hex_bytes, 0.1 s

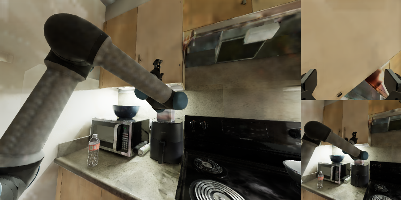R 66 -273 629, 39 -71 59, -19 -69 -70, 85. Camera 400, 0 -8 100, 100 -4 0

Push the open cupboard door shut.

done
